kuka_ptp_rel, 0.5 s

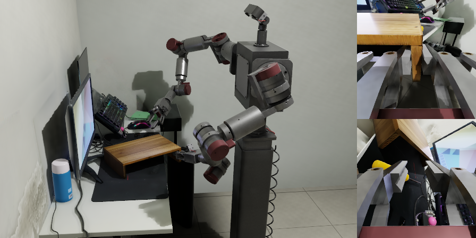R joints -30 38 -34 -90 -102 43 109, 450 -232 97, 45 85 -28, 54 0 84, 30. L joints 26 64 54 -95 66 65 -146, 337 28 41, 46 -85 -26, -88 -47 0, 13. Camera 520 1773 856, -10 -93 -34, -99 11 0

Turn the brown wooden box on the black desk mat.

R: PTP_REL {A1 -2.84, A2 3.39, A3 0.81, A4 4.83, A5 -4.43, A6 3.63, A7 -6.51}
R: GRIP(30.5)
L: GRIP(0.0)
